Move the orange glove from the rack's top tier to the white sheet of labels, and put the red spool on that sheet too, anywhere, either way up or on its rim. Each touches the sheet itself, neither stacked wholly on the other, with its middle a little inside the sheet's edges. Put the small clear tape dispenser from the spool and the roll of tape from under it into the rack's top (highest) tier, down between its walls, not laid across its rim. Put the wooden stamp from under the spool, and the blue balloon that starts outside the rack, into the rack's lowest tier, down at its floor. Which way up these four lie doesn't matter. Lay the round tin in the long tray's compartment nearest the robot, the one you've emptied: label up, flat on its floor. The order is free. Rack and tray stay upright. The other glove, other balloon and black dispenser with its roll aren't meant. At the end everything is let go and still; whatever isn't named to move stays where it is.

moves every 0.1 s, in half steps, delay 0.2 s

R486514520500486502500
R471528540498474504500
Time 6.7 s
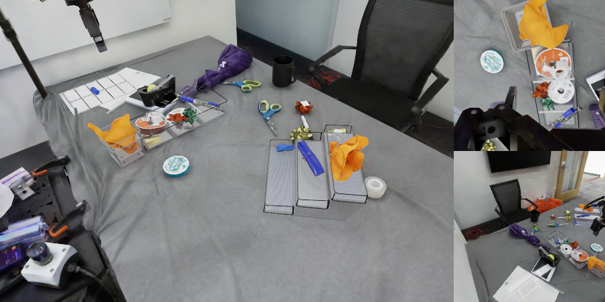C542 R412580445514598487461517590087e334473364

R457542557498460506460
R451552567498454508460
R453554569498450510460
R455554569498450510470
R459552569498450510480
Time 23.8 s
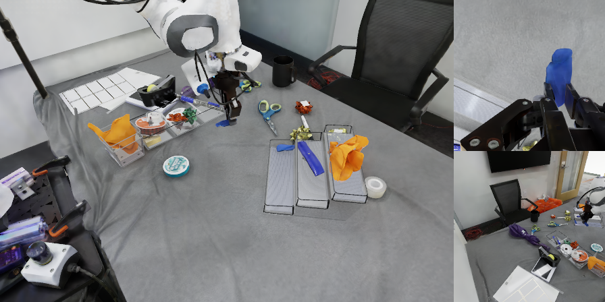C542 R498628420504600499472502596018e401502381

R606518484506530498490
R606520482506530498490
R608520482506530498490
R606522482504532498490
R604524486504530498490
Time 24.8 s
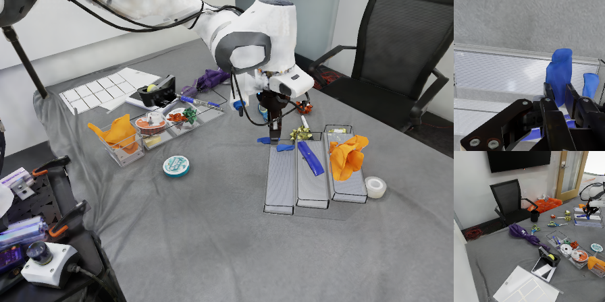C542 R526632402503600499511500599018e414522378

R544520517504506498490
R534522521504504498490
R530526520
R526526520
R524526520504502498490
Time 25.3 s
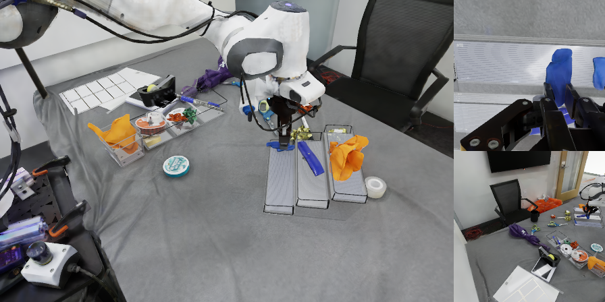C542 R531634400504600500516500599018e417528377

R524524520
R524518520
R522512520
R520508522
R518506522
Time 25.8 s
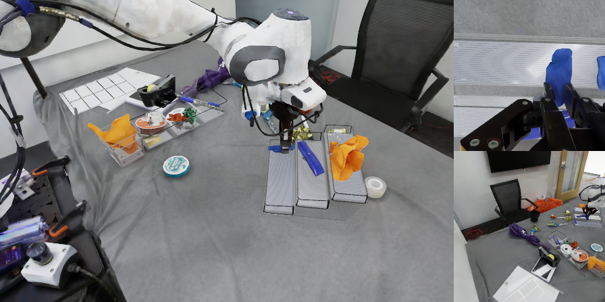C542 R532638400504600500516500599018e418532377

R516506522
R516506522
R516506520
R514502518
R510498512
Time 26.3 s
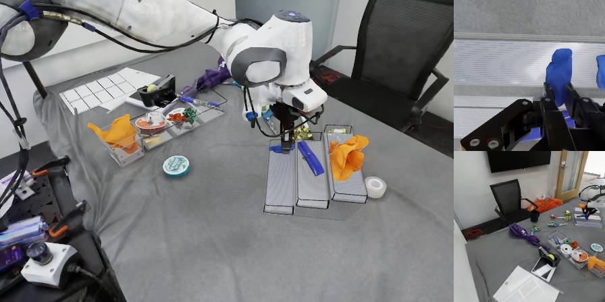C542 R533639401504600500517499599018e419533377

R506494508
R502494502
R500496498
hold
R496500498
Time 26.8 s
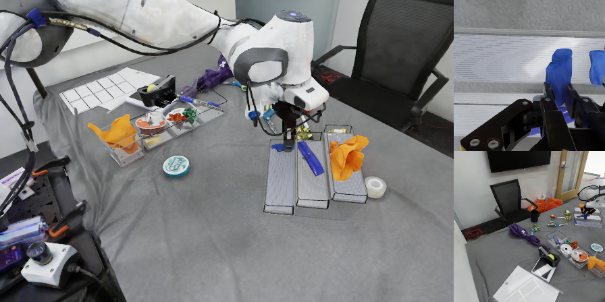C542 R534639403505600501516498599018e419536378

R496500498
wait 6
R506512498
R516524498
R520542498
R522554500
R522548502
R520542504
R520536504
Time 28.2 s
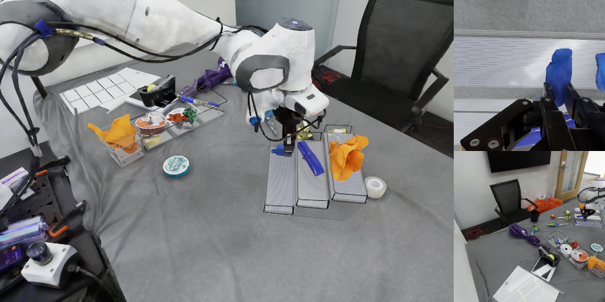C542 R534645402503600501517499599018e420540378

R520524504
R520522504
R520520504
R518520504
R518518504
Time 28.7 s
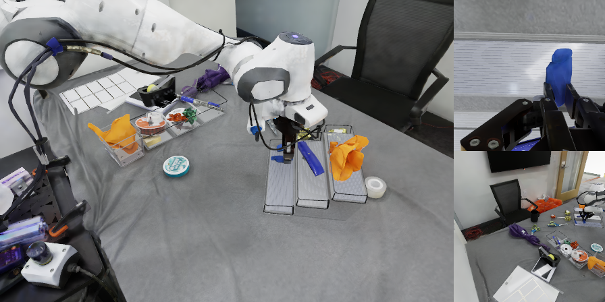C542 R535650402503600501517499599018e421546378

R518518504
R518520504
R518516504
R518514504
R518512504
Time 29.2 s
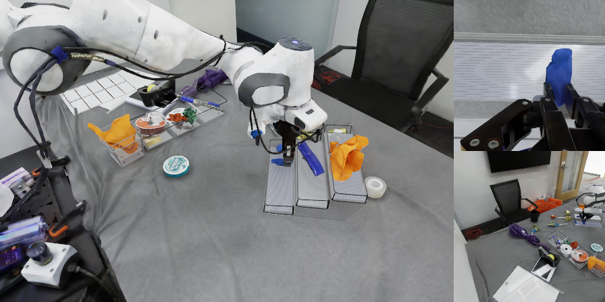C542 R535653402503600501517499599018e421549378

R516508504500502496517
R516506504500502496517
R516504502500500496517
R514502502500500496509
R514502502
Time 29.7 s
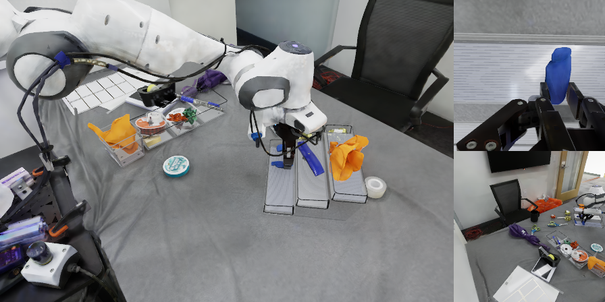C542 R535655402503600501517499598035e421551378

R514502502
R512502502
R508502502
R504502500
hold
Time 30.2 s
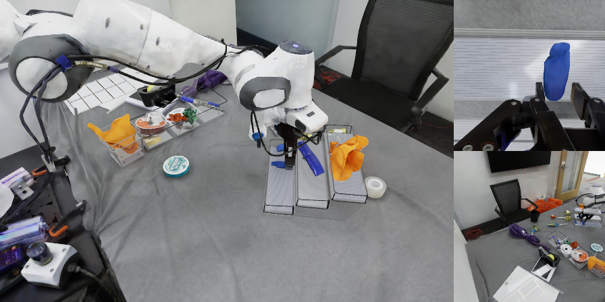C542 R536655402504600501517498598035e421552378

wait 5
R494478498
R486456496
R484416496
R482380496
R478350496
